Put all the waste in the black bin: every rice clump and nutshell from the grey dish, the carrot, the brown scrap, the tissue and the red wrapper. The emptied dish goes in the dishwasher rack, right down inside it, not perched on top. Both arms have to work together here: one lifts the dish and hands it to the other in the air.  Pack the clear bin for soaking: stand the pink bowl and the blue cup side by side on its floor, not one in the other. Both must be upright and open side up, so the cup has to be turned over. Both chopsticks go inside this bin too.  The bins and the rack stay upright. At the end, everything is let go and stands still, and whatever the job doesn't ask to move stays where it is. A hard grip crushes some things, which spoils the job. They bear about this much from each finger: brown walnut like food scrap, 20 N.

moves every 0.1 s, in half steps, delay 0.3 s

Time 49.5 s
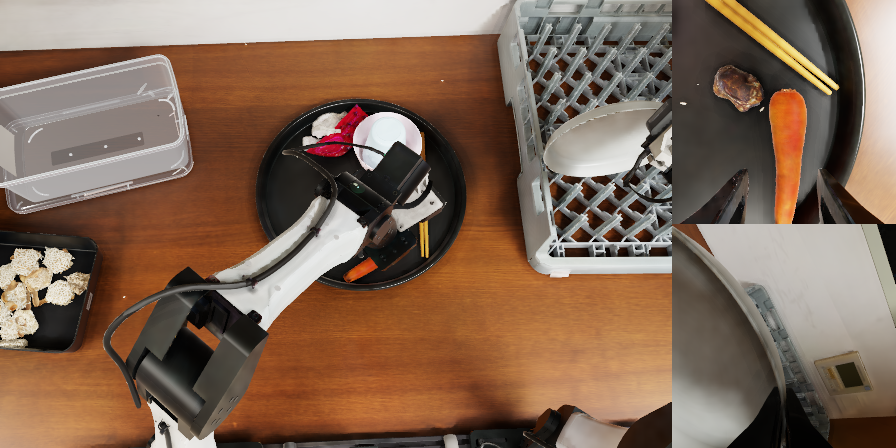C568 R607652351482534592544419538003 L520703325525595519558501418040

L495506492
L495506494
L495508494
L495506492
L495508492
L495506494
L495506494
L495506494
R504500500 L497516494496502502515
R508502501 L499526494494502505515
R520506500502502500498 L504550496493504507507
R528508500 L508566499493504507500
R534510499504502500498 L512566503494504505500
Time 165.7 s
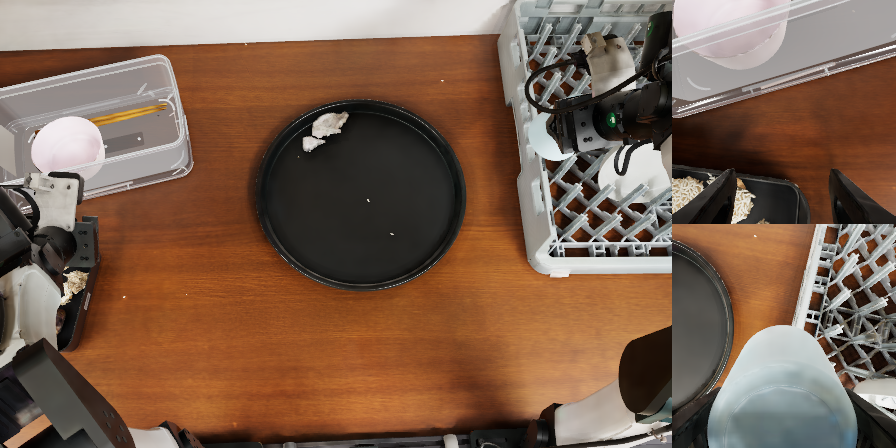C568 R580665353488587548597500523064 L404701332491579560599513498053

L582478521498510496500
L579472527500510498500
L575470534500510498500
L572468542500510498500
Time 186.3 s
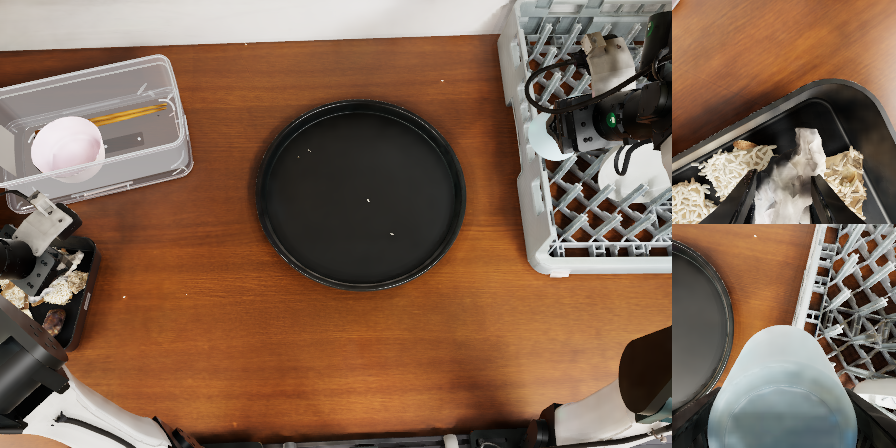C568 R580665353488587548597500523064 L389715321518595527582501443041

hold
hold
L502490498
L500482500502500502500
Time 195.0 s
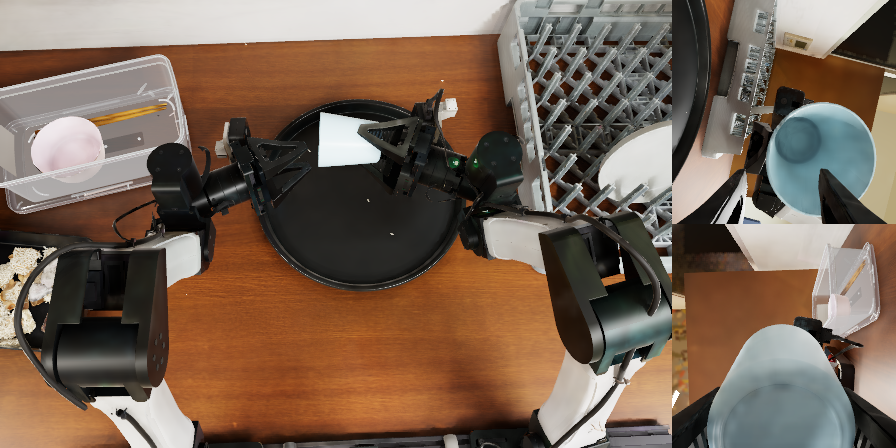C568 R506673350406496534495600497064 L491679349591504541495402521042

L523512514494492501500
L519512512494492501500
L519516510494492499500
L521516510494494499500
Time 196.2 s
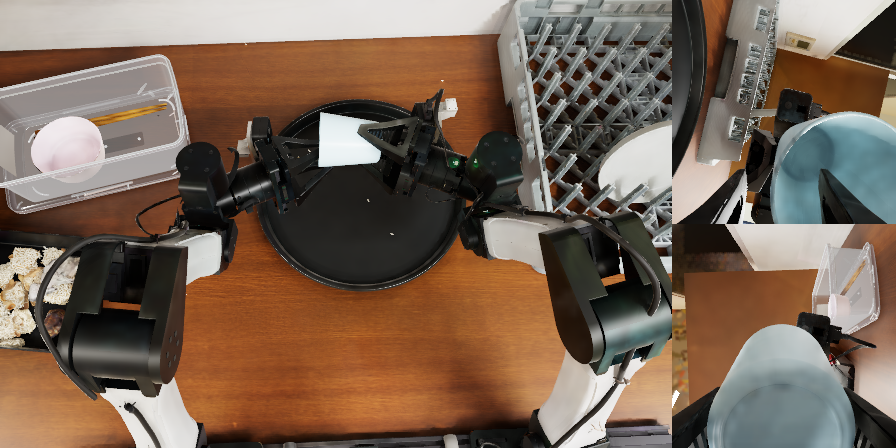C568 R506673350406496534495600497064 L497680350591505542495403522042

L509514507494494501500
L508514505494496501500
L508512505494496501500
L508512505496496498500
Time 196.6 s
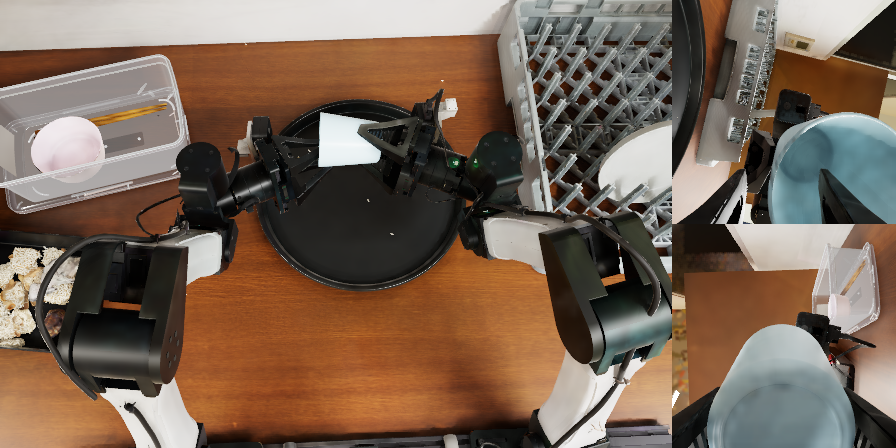C568 R506673350406496534495600497064 L497680350590504542495403522042

L508510505496496498500
L508512505496496500500
L508514505494496501500
L508512505494496501500
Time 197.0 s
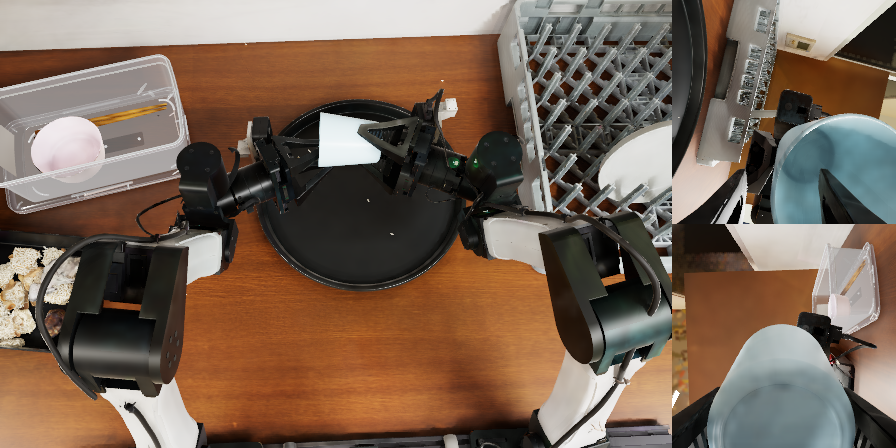C568 R506673350406496534495600497064 L497680350590504542495403522042

L508512505494496501500
L508510505496496500500
L508510505
L508510505
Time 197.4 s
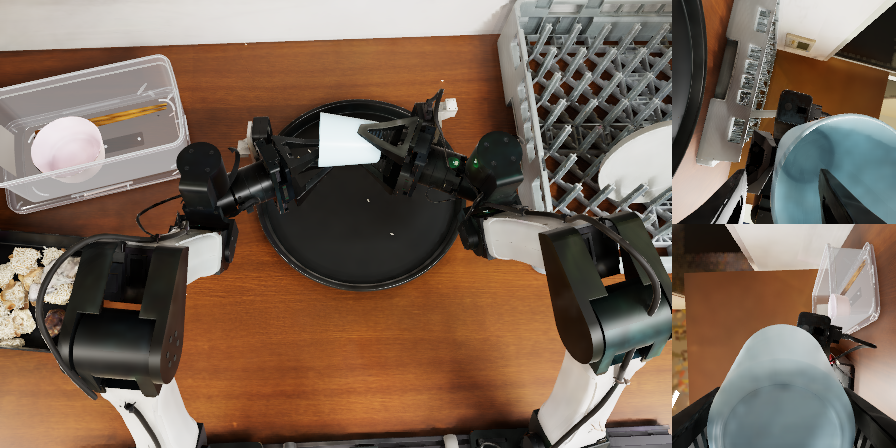C568 R506673350406496534495600497064 L497680350590505542495403523042

L508510505
L508510505
L508510505
L508510505
L506510505
L503510506
L500506504
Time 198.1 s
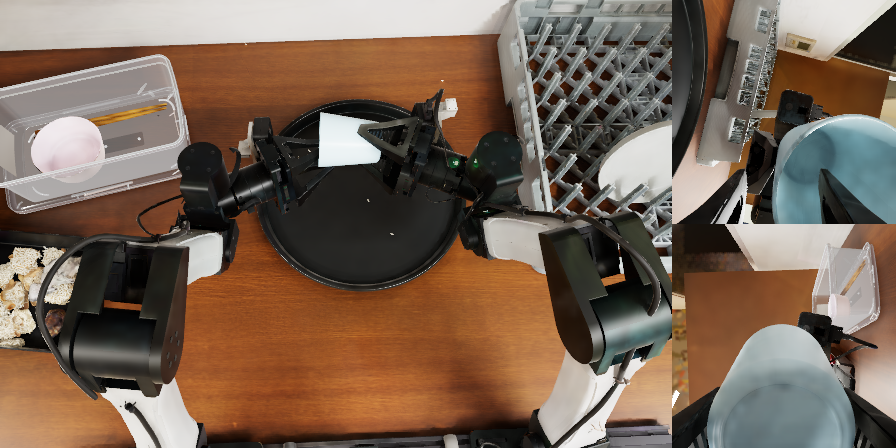C568 R506673350406496534495600497064 L498680350590505543495403523042

hold
hold
L500500500500500498494
L500500500500500498494
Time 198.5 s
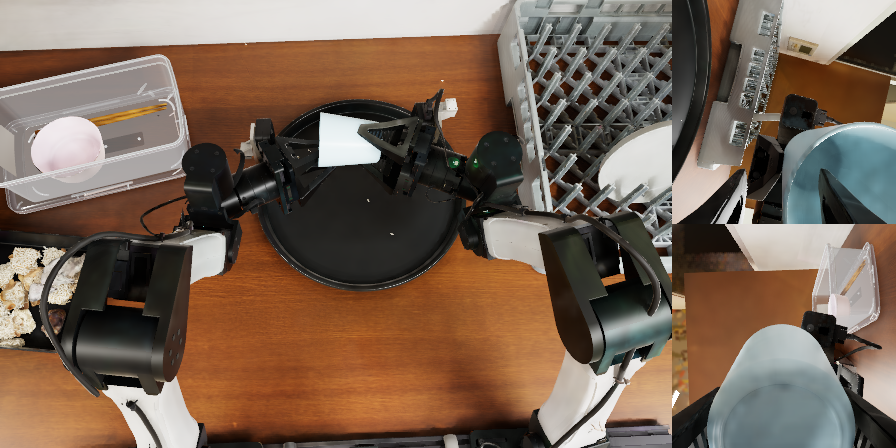C568 R506673350406496534495600497064 L498681351590506544495403524042

L500500500498500498488
L502500500498500500488
L500500500500500500488
L500500500500500500488
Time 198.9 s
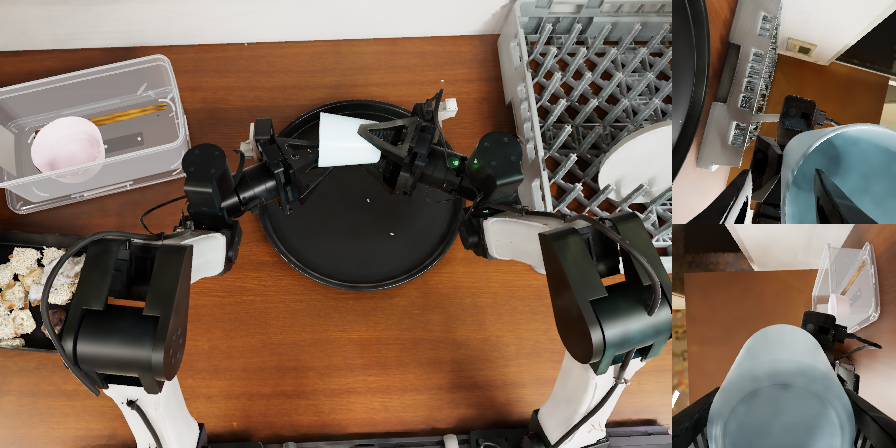C568 R506673350406496534495600497064 L498681351590505544494403524031

L500500498500500500488
L500500498500500500491
R498496502 L502502498498500500493
R498494502 L502502496500502500494
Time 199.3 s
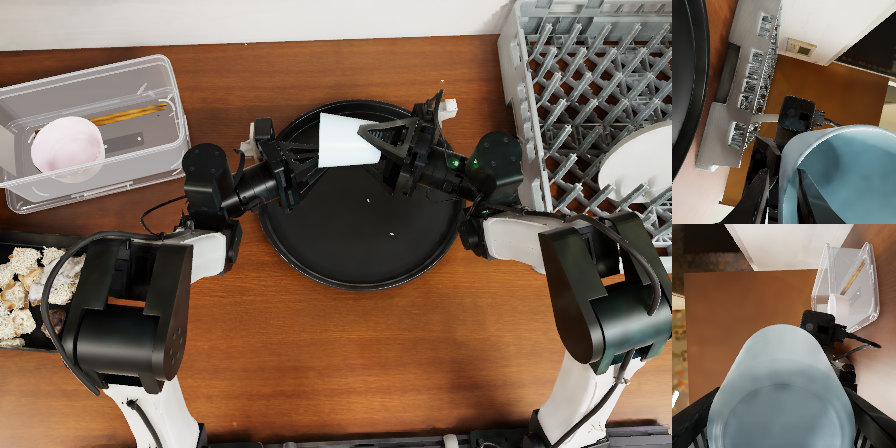C568 R506673350406497534495600497064 L498681351589505544494403523013

R500496502 L502500496502502500495
R500496502 L500500498504500502495
R498496502494500503500 L500498498506500501495
R498496502494500503500 L500498498506500501495
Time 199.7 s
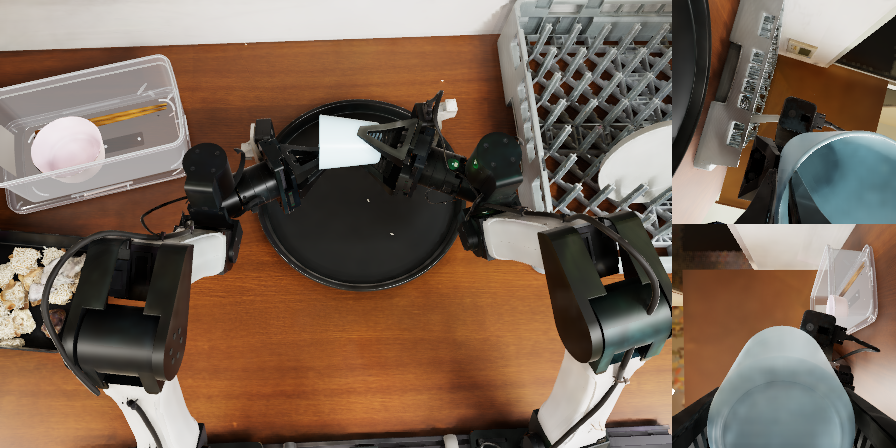C568 R506673350406496534497600501064 L498682351589506544493404526007

R500496502494500503500 L500498498506500501504
R498496502492500503500 L500498498506500501500
R498496502492500503500 L500498498506500501500
R500496502494500503500 L500498498506500501500
R498496502494500503500 L500498498506500501500
R498496502492500503500 L500498498506500501500
R498496502492500503500
R500496502492500503500
R498496502492500503500
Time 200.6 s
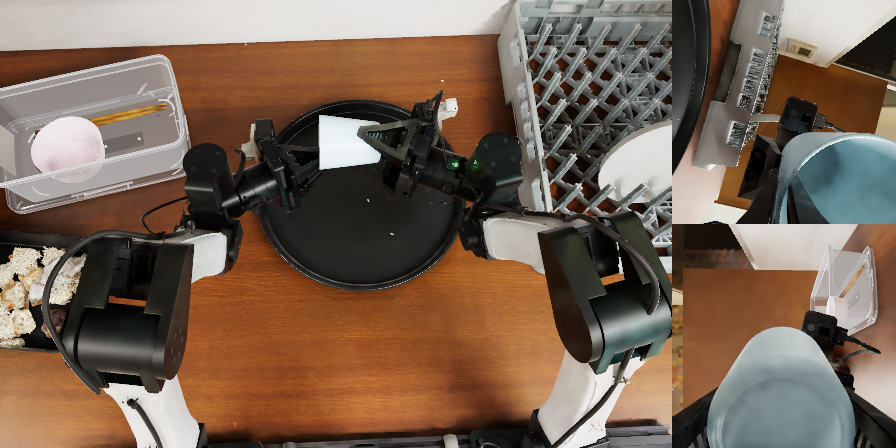C568 R506673350406496534497600502064 L498681351589505544493404526007

R498496502492500503500
R498496502492500503500
R498496502492500503500
R498498502490500503500
R500498502492500503500
R500496502492500503500
R500496502492500503500
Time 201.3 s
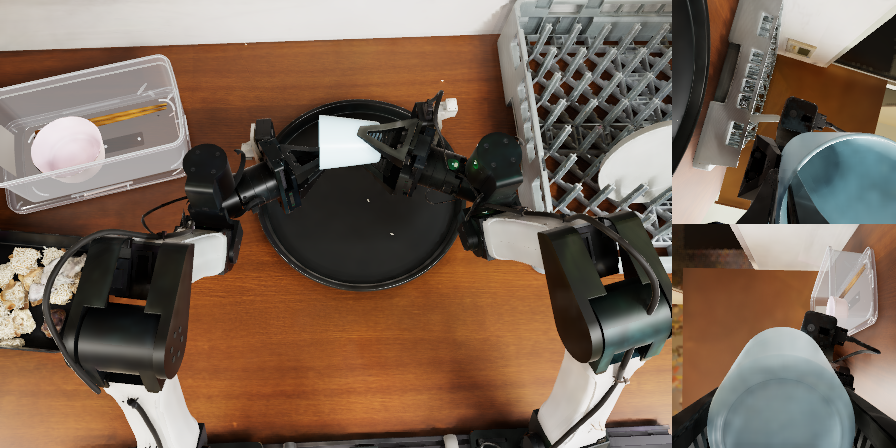C568 R506673350406496534497600502064 L498681351589505545493404525007

R500498502492500503500
R500498502492500503500
R500496502492500503500
R500496502492500503500
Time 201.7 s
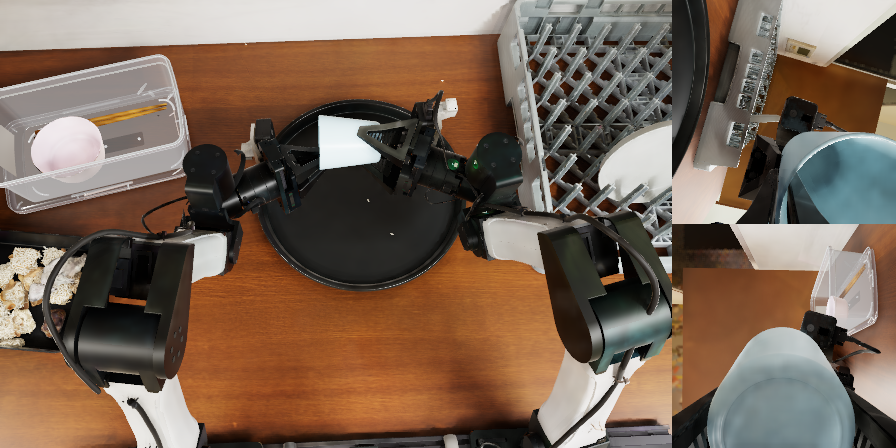C568 R506673350406496534497600502064 L498681351589505545493403524007

R500496502492500503500
R500496502492500503500
R500496502492498503500
R500496502492500503500
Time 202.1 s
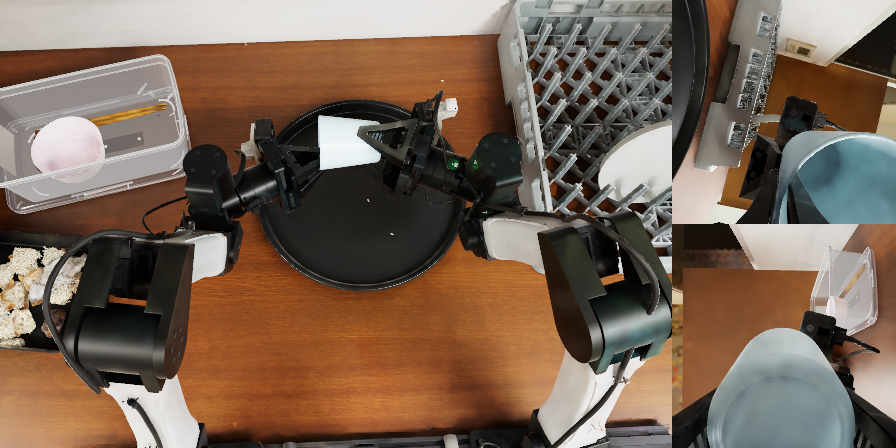C568 R506673350406496534497600502064 L498682351589505544494403524007

R500496502494500503500
R500494502494500503500
R500494502494500503526
R500494502494500503526
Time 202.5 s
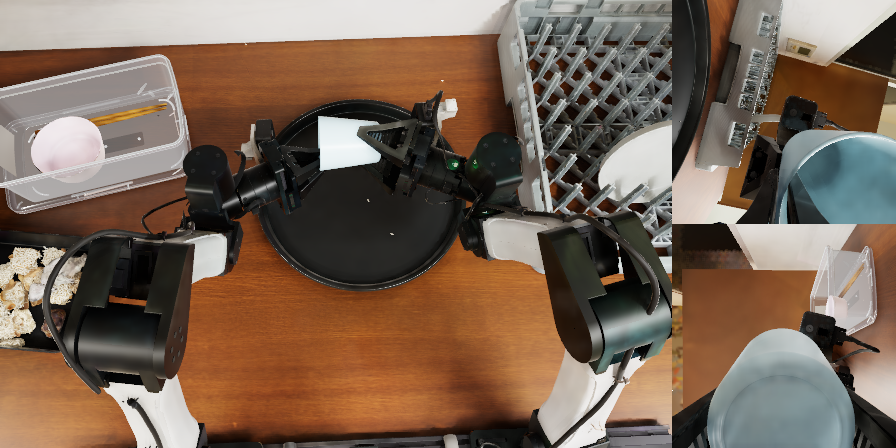C568 R506674350406497534497600501064 L498682351589505544494403524007

R500492500502500502514
R500492500510500499500 L500498500494500499500
R500492500512500497500 L500498500494500497500
R500492500512500497500 L500498500494500497500
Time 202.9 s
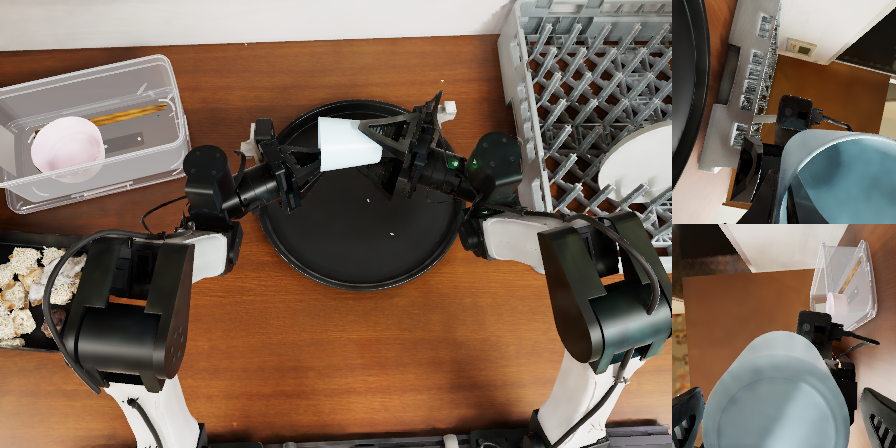C568 R506674350406497534495600493089 L498682351589505544495402521007

R508492497512500497500 L490498499494500497500
R516492495514500497500 L480498500494500497500
R535492487514500497500 L456496498494502499500
R550494478514500497500 L432494498494500499500
R564492470519506492500 L416488499499500506500
R563484464527508490500 L417478497503502516500
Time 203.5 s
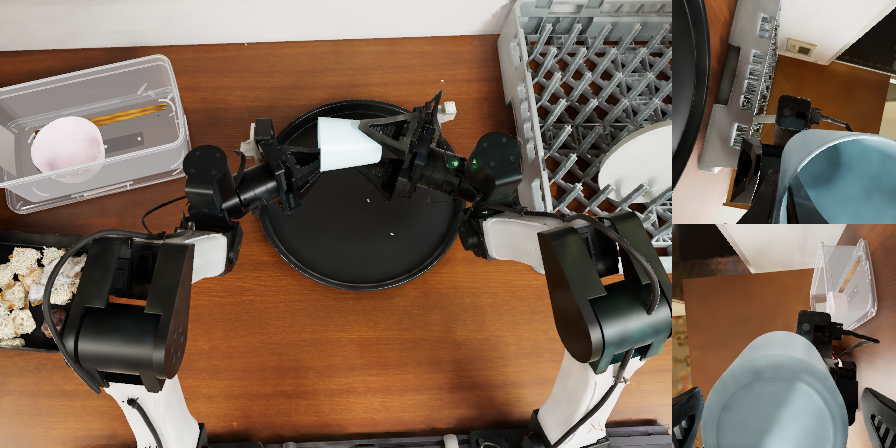C568 R507674350406498535494600492089 L497682351589505545495402522007

R559478461541516482500 L422464503515502529500
R557480463548522476500 L423440517530500540500
R555484465552526469500 L422424525540500547500
R558484473555532465500 L420422529545500552500
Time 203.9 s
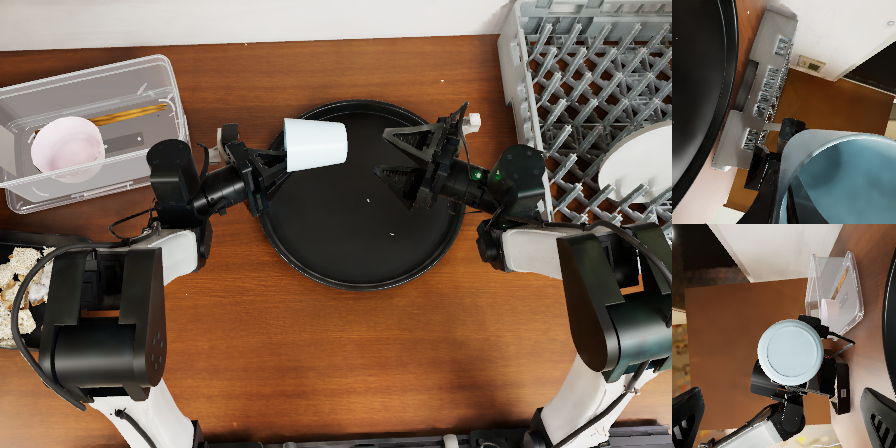C568 R517676346409499541497600494089 L483685351586518547501406534007

R560486477555534461500 L415430534543498554500
R562488479554534457500 L413436536539496557500
R563488481552534455500 L411438534535494559500
R563488481552532451500 L408438532531492560500
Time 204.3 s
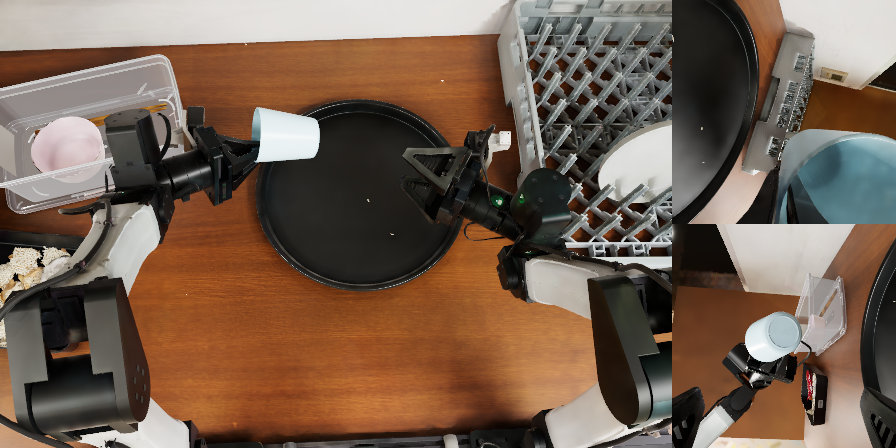C568 R524675340415504552510599509089 L471678354581534549523406526007

R562492479548532450500 L406440532527492560500
R562492479545530446500 L404442532523490560500
R562492479543528444500 L404450532517490559500
R562492479543526442500 L402460531511488559500
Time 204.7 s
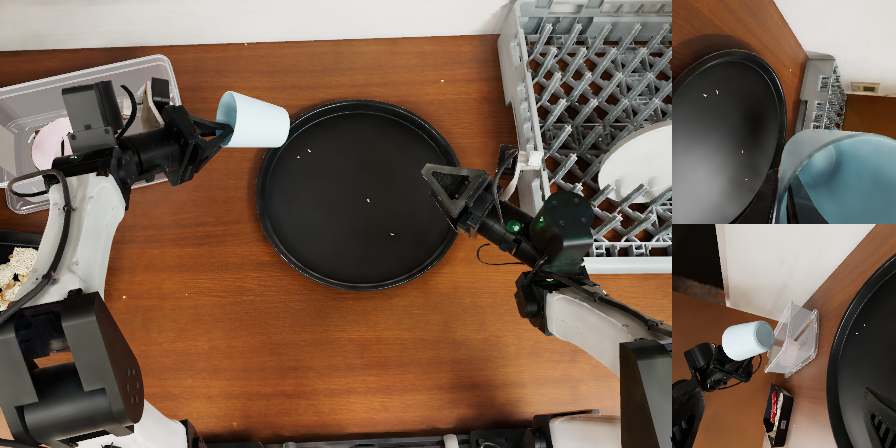C568 R533675336425510566531593521089 L458672357567550554549415519007

R562494479539526440500 L400474533507488558500
R560498477537524439500 L397490535501486556500
R562496479533522437500 L395506535495484555500
R562498479530522435500 L395510535493484555500
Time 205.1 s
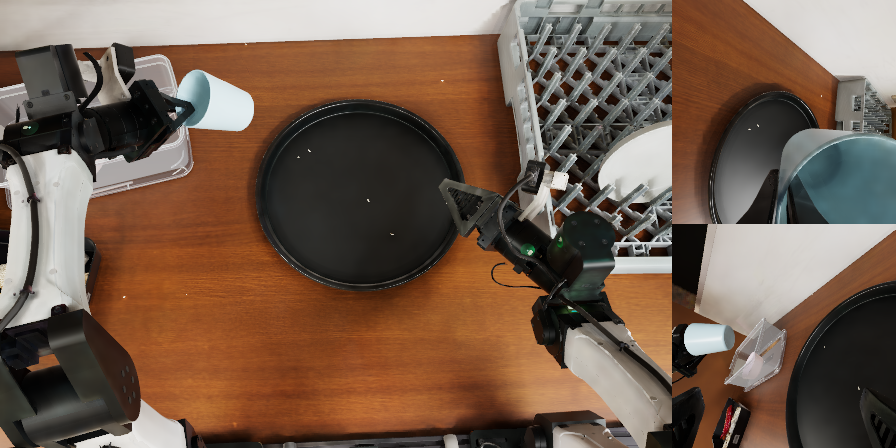C568 R542674331439518578557578527089 L444662361545565561574435514007

R564496476527520437500 L395514537493484555500
R566498474525516440500 L393518537491482555500
R562500477520512452500 L393528537488482551500
R550502480515506463500 L395536537486482549500
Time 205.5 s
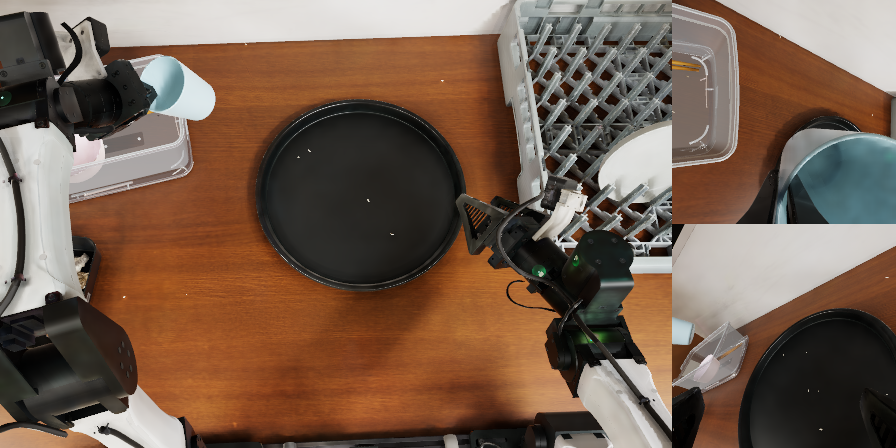C568 R549674328452524584575561525089 L433662366525574562588455518007

R531506485510502475500 L399544537487484539500
R513506491508496481500 L403548537489486531500
R503508494507494485500 L412556532490488519500
R499510494505494488500 L424562529491490509500
